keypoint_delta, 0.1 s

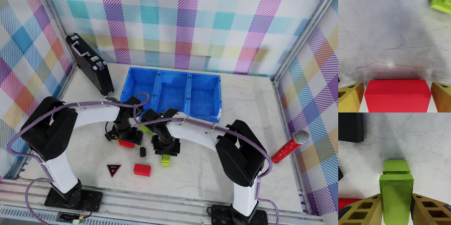R 7 773 331, 0 100 1, 99 0 -10, 31. L -163 815 406, 1 100 0, 97 -1 -23, 80. Camera 833, 2 82 57, 100 -2 0

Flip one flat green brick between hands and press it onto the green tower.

R499502500508501500494500501 L500500500496500501504500499
